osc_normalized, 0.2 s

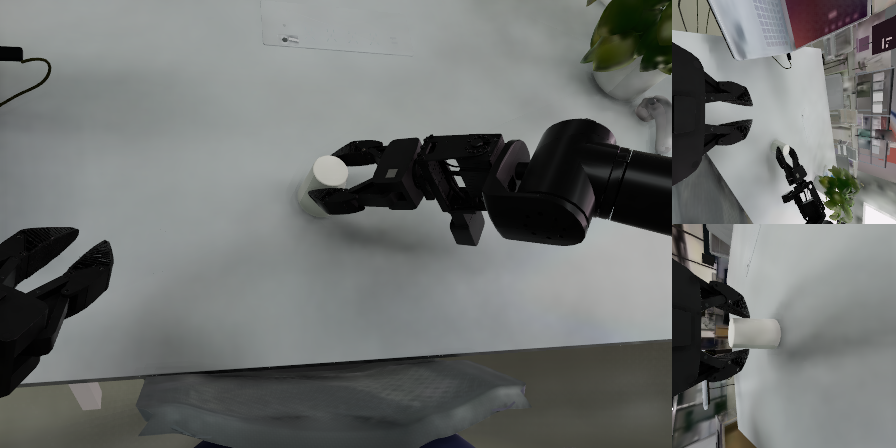R 553 34 56, 36 63 -69, -86 50 1, 61. L 383 310 216, 73 -34 -59, -42 -91 0, 25. Camera 171 201 701, 42 -24 -88, -11 -97 22

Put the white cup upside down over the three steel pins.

[-0.001, -0.002, -0.002, 0.000, 0.000, 0.000, -0.84, 0.000, 0.000, 0.000, 0.000, 0.000, 0.000, 0.46]
